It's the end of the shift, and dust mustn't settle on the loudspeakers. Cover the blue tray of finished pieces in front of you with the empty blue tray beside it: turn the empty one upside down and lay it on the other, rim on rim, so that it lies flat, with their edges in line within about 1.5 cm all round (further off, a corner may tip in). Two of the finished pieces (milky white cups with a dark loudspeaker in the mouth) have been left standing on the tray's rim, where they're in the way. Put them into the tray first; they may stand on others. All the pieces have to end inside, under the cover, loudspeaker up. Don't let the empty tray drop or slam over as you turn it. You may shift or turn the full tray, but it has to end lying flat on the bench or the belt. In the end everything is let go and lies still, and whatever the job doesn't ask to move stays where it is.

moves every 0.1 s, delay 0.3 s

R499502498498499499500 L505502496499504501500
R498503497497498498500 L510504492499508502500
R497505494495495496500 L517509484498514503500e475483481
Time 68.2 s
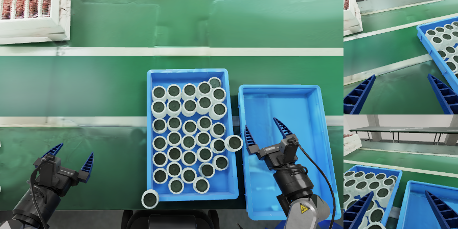C577 R574687284474529592596501527102e573675156 L419686261523556580596500472102e421678151

R496507492492494495500e524490499 L523513478496519504500e466476478
R495509490490493494500e528488502 L528518472495524506500
R492513487488490492500 L531516471495526507500
R492514485486489491500 L532517470495526506495e468477496
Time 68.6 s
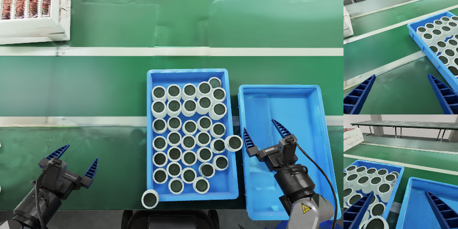C577 R573689282472536589595499531102e577673156 L424687257533558575591503458102e415674148

R492513486486489491500 L533516471496527506495e464474500
R492512486487489491494 L532518469495527507500
R492513486487489491494 L533516470495527507500
R492513486486489491495 L533515471495527506500e470482523
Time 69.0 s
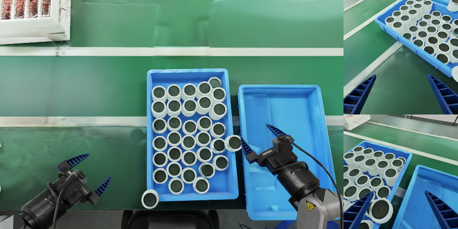C577 R570695276465555576590497544102e588668159 L437693245552565555568508427099e403666145

R493514487486489491500 L533514471496527506500e468479529
R493513487487490491500 L532516469496528507500
R493512487487490492500e528472524 L533515470496528506500
R494510490489491493500e528469522 L531513474496525505494e486493545
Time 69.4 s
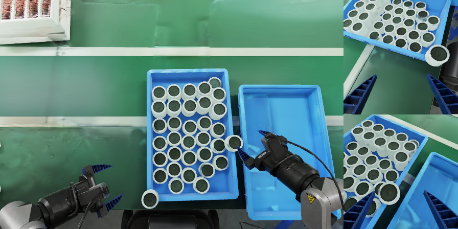C577 R567701270463573558582496558097e597662166 L451700233561574528534507406098e392659152

R498510491491493493500 L527512477497523505495e488491547
R497507492494495496500 L519509482498518505500
R497504495495496497500e512481511 L514506488498512503500
R499503498497498498500e511483508 L507503495499506501500e497495515
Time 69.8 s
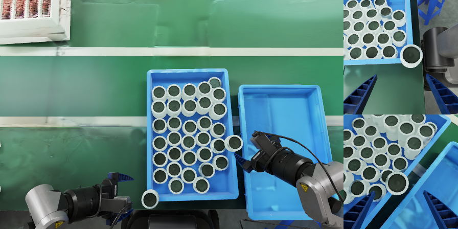C577 R565706264466586538573499569096e606653176 L465707220559580498494502400093e385656168

R502501500 L502501499e495492507
hold
hold
hold
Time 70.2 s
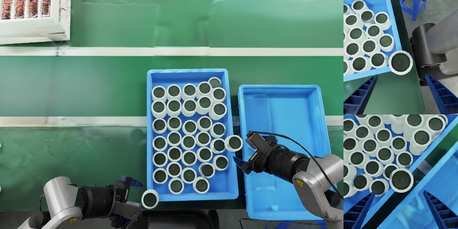C577 R564707263467588533570500571096e609649180 L468708217557582490483500402093e384655176

R498508504 L507507499
R496516508 L512514497
R490528511e494506511 L521525495e508510506
R486536514e491510514 L525533495e512514507
R489531509 L520527494
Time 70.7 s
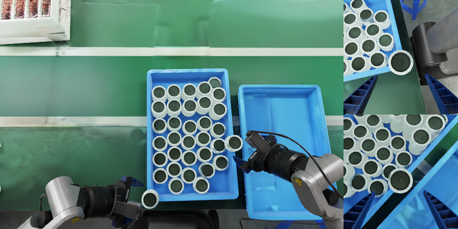C577 R564709264467588533570500571096e608649181 L469710217556582490483500402093e385655177

R490521507 L515518495
R495510505500500500460 L507509499500499500460
R497503501500500500460 L503503499500500500460e498497505
R499500500501500500460 L501500500500500500460e496495505
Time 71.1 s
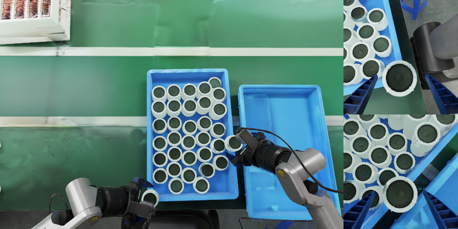C577 R560721269467588533570500571096e605653185 L477721215556582490483500402093e389660179

R499500500500500500460 L499500500500500500460
R500500500500500500460 L500500500500500500460
R500500500500500500460 L500500500500500500460
R499500500500500501460 L500500500500500500460
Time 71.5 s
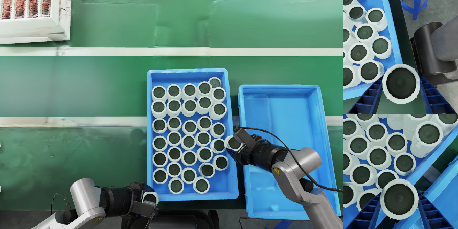C577 R559722269467588533570499571061e604654185 L479722215557582490483500401060e389661180

hold
R500495500 L501493500
R500489500 L501487501
R489484503 L511483514
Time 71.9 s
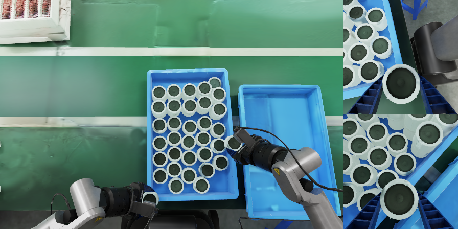C577 R559722269467588533570500571061e604654186 L479722215556582490483500401060e389661181

R478481506 L520483525
R463487509 L530489535e520505545
R455495511e488503528 L534496538e525503549
R449500510e484503531 L535499540
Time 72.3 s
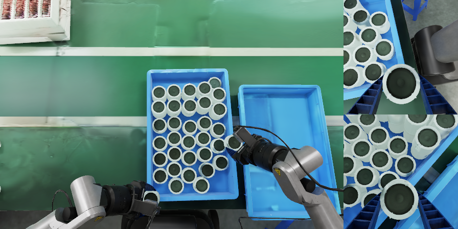C577 R556718270467588533571500570061e604654187 L481718218556582490483499401060e391661185

R451500511 L536499540
R463515507 L530512533
R476529504 L524524525e524501522
R491531499 L511529511e512500510
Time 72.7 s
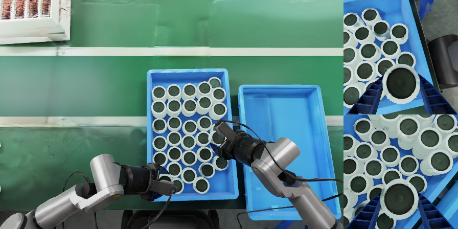C577 R539716274467588534571500570061e599656196 L494716233556582490483500401060e401664202

R496525498e496503500 L503527504
R501518499e499500500 L500521499
R501513499 L500514498
R501506500 L500507499
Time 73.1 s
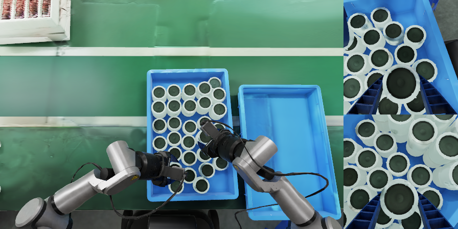C577 R531726276466588534570500571061e592660200 L502725242557582491483501401060e410665209

R500503499 L500503499
hold
hold
hold
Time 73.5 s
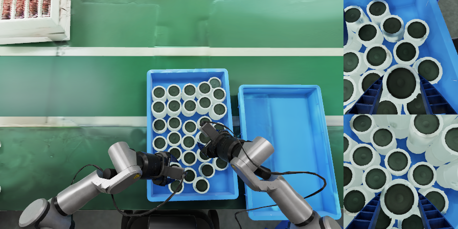C577 R531730276467588533571500571061e592661200 L502730242557582491483500401060e411666209

hold
R500500500500499500520 L500500499500500500520
R500500499500500500520 L500500499500500500520
R501496498500500500517 L496495500500500500517
R503493497 L492488503
R506486495 L483476507501501500500
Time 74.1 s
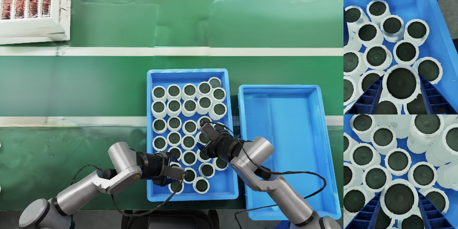C577 R531730276466588533570500571069e592660200 L502730242556582490483500401069e411666208

R508482493 L477467509502502501500
R512476488500502499500 L475470523508512505500
R516472482499504499500 L475477532512523509500
R521478472498510499500 L480486539514526511500e510464541
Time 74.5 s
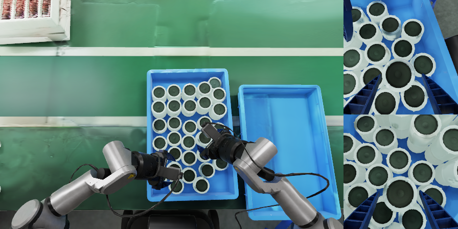C577 R533725274466588533570500571079e595658198 L496722242556582489481500402079e408662211

R525486465497516498500 L484495538515527512500e515465539
R525496458496518498494e522484471 L485499537515528513491
R524500458496519498494e521482472 L486498535515528513491
R525504455495519497485 L488498535515528512485
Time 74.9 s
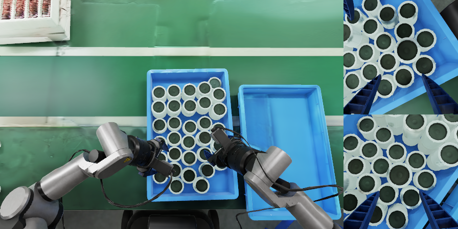C577 R539717265471589535578501562079e601655192 L488717253541590488450511414079e408652221

R524504454494520497488 L487498535514528512489e517472521
R524502457495520498482 L487498536514527512484e515471519
R523502459496519498487e512483475 L485498538515527513489
R520503464496516498485e511482481 L487498533514525512486
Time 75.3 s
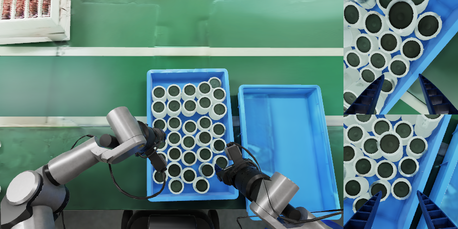C577 R550717249485592536593501537067e608650181 L482718267520598495417514445064e416644231

R516503469496512498491 L490498529512523510491
R511502478497510499492 L493498522509517507492
R508500485498507499495 L495498515506511504500e502487505
R504500493499503500500 L498498507503506502500e501488504
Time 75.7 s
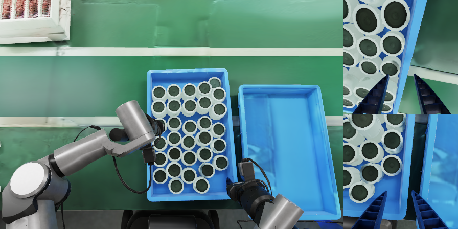C577 R558718234496594533599500511047e611645171 L475718281503599510402505483046e421636236

R502500498 L498498504
L501498501
L501498501
L501498501
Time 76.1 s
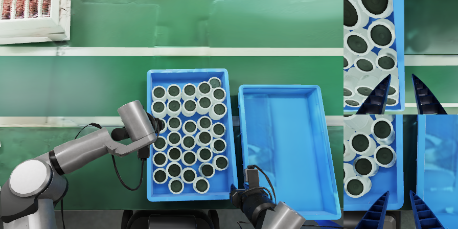C577 R561718229499595531600500503041e611645167 L473718286499599517400500498040e422632237

L501498501
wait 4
R499508503 L500507502
R499515505 L500514504
R498527507 L499527504
R498534510 L498535504
R498530507e486521497 L497531502
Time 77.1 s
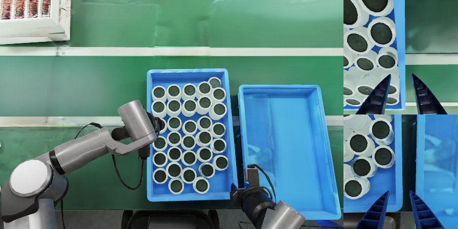C577 R561720229499595531600500503041e611645167 L474719287500598518400500498040e423633237

R498521506e488516497 L498522501
R499510503500501500460 L499512500500499500460
R499503501500500500460 L499506499500499500460
R498500500500500500474 L499502499500500501474
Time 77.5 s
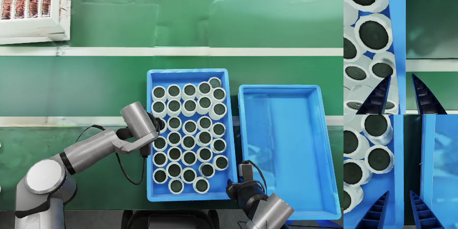C577 R561731233499595531600500503041e607652167 L474730289500598517400500498040e426638237

R499501500500500500484 L499502499500500501484
R499500500500500500484 L499502499500500500484
R499500500500500500484 L499502499499500500484
L499502499
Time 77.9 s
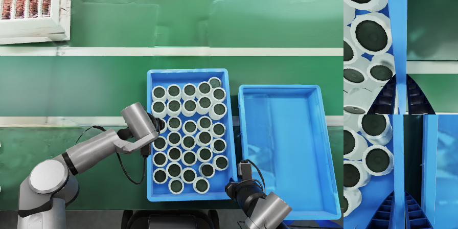C577 R561733233499595531600500503017e606653166 L474731289500598518400500497017e427639236

L499502499
L499502499
hold
hold
hold
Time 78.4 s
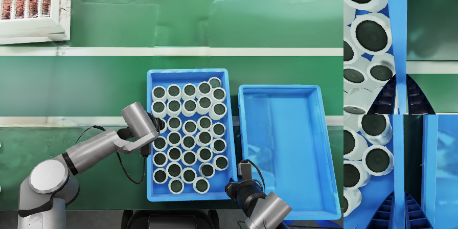C577 R561733233500595531600500503017e606653167 L474731289500598517400501498017e427639236

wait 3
R499500501500499500490 L498501498
R499500502 L496501497499498501490
R499500506500496500490 L492502493498496501490
R499500510501494500490 L487502489497494501490
R499500513501494501490 L484502486496493501490
R500500500500500500490 L500500500500500500490
R500500500 L500500500500500500490
hold
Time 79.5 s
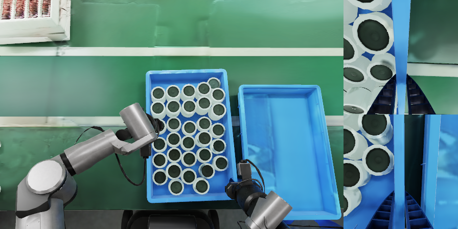C577 R561733233499596529600500505017e606653167 L473731287501599516400502493017e426639236

L503500504
L503500504
L503500504
L503500504
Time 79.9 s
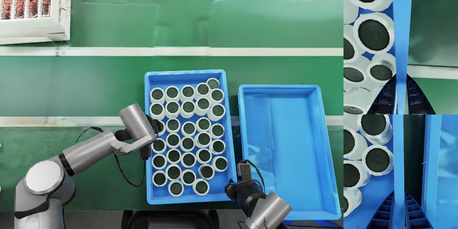C577 R561733232499596529600500505017e606653167 L472731286500599515400501492017e425639236

L503500504
R501500502500499500490 L502500503501502500490
R501500503500498500490 L500499502501503500490
R501499504500498500490 L499500501
R501499506501498500490 L498500499500499500490
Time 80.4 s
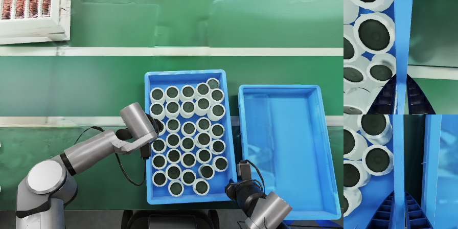C577 R561733232499596529600500505017e606653167 L472731286499599514400501492017e426639236

R501499507501498500490 L496499498
R501499508501498500490 L495499497499497500490
R501499509502498500490e504495509 L494500496498497500490
R500499510502498500490e505494510 L493500496498497501490
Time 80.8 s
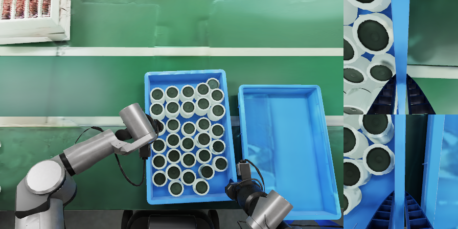C577 R561733232498596528600500508017e607652168 L472731286500599515400501493017e425639236

R500500500500500500490 L500500500500500500490
R500500500 L500500500
R500500496
R500500496
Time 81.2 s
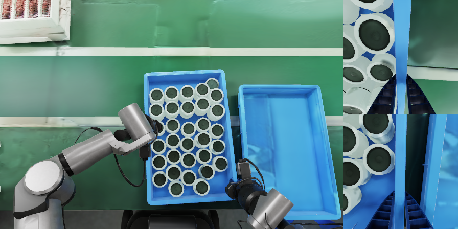C577 R561733233497596527600500510017e608651169 L472731285500599514400502491017e425639236

R500500496
R500500496
R500500496
R500498496499502500490 L499498500499501501490
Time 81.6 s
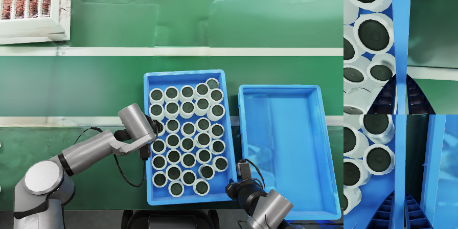C577 R561733233497596528600500509017e608650169 L472731286500599514400501492017e425639236

R501497496499504499490 L499497500499502502490
R501496498 L499495500
R501496499 L499495500
R501497501500499500490 L497495500500499500490
R501499503500498500490 L496496500
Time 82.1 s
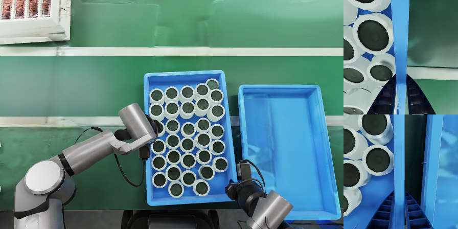C577 R561732232498596528600500507017e608651169 L472731285500599513400501493017e425639236

R500499506500497500490 L494496499499497500490
R499499508501496500490 L492496499499496500490
R499498511501495500490 L489496497499495500490
R499498512501495500490 L488496496498495500490
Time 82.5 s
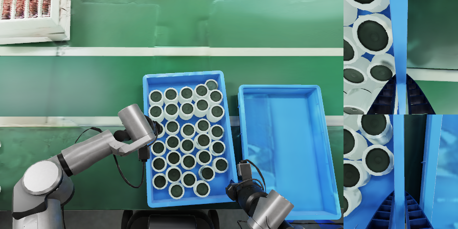C577 R561732232498596526600500508017e608650170 L471731283500599512400501492017e424639236

R499498514501494500490 L487496494498494500490
R498498514502494500490e505491516 L487497493498493501490
R498498513502495500490e506490516 L488496495498494501490e492492500
R498498514501494500490 L488496494498495500490e491491500
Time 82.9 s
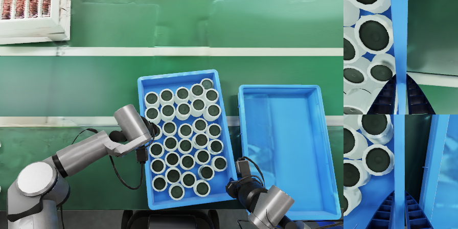C577 R561732234496597526599500515017e609649173 L468731280500600509401501486017e421638235

R497498515501494500490 L487497493498495500490
R498498515502494500490 L488497493498494500490
R498498513502495501490 L490497494498495500490
R498497513501495501490e502493512 L490497493498495500490
